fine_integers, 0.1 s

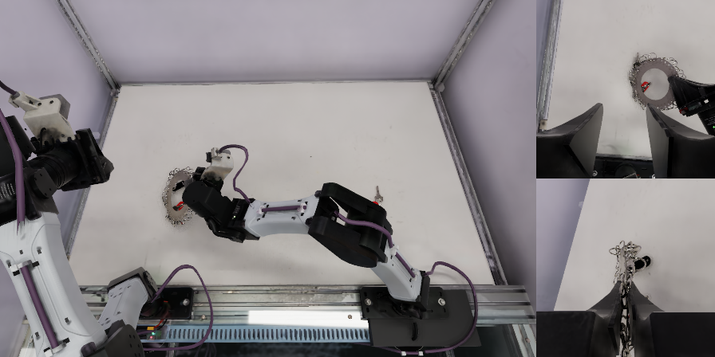R 285 225 110, 84 46 -30, 22 -78 -59, 6. L 218 363 303, 78 2 -62, 11 -99 11, 46. Camera -122 9 848, 49 1 -87, 0 -100 -1
28529,22538,10970,-21006,1761,-12974,647,21788,36323,30330,27791,2272,13410,4636

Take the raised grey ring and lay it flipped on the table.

27845,22395,11179,-20171,3114,-10265,0,22569,35859,30138,27423,1480,13310,4598
